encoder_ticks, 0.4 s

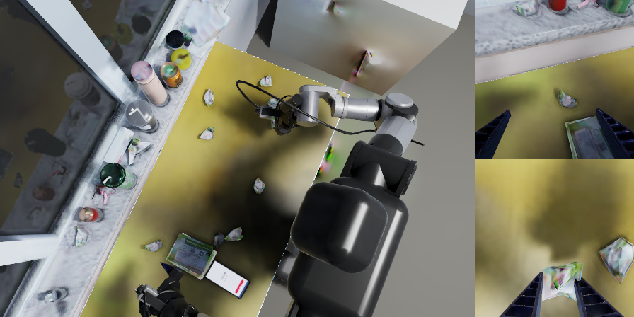R joints 10 -52 1 -120 -47 72 -86, 280 -358 63, 33 9 -94, 27 -96 1, 37. L joints -2 29 22 -125 46 74 101, 435 318 223, 77 -21 -61, -26 -97 1, 103. Camera 253 53 1429, 7 -16 -98, -91 -41 0
2162,1462,2056,679,1518,2872,1068,37,2020,2376,2303,624,2575,2888,3199,103

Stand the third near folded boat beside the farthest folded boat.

2029,1506,2135,711,1569,2932,1122,35,2020,2376,2303,624,2575,2888,3199,103
